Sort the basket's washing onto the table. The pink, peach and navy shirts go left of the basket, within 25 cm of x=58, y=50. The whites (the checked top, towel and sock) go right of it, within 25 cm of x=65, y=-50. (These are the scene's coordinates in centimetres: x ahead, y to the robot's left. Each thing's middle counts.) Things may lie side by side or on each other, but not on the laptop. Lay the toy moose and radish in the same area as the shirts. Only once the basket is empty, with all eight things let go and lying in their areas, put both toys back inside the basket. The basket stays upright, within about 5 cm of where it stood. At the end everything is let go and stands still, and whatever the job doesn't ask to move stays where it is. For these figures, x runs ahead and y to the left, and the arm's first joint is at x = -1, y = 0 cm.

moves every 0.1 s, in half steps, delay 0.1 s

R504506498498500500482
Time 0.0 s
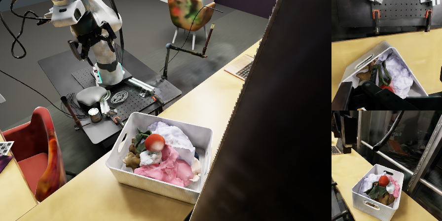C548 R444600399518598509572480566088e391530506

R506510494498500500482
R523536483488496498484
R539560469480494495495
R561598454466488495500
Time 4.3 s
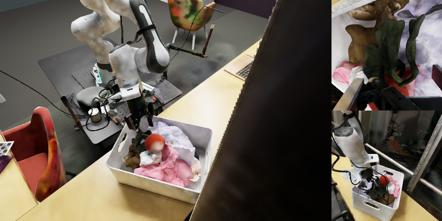C548 R481670368526588461558518579070e438535460

R509522468
R507512474
R503502480
R500496484
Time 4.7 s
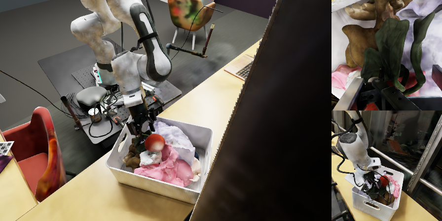C548 R482674366526588461558519579070e441537456

R498494486
R498492488
R498494490
R498496494
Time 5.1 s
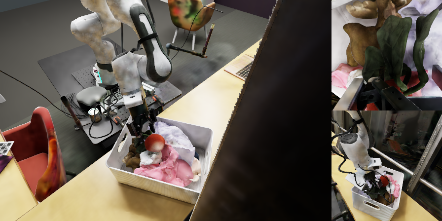C548 R482673364526588460558519579070e441538455

hold
hold
hold
hold
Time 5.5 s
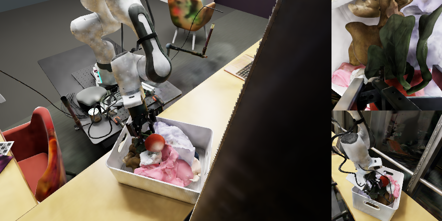C548 R482673364526588460558519579070e440538455

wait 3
R500500500500500498460
R500500500500500498460
R500500500500500498460
R502498498500500500460
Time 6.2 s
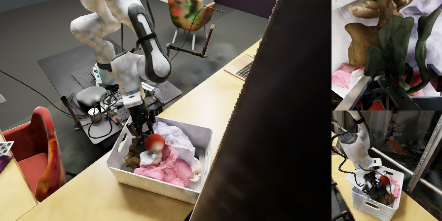C548 R482673364526588459559519579048e440538455

R502500500500500500460
R502500500500500500460
R502500500500500500460
R502500500500500500460
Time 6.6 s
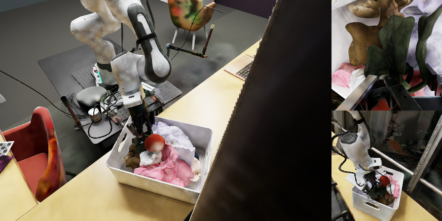C548 R482673364526588459559519579045e440538455

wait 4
R502498500
R502494500
R502470500
R500448502
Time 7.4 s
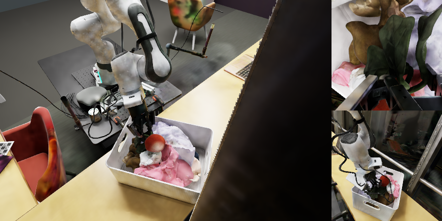C548 R482672363526588459558520579045e440537456

R496422506
R493414524
R493404534504502494490
R491410546508502492490
